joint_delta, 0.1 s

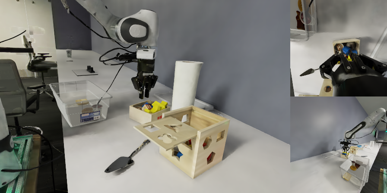R joints 7 5 -1 -123 0 128 82, 547 65 109, -1 2 -100, 96 27 0, 28. Camera 209 -628 359, 42 85 -31, 90 -43 5

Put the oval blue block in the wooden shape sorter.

R503512500510487505507501
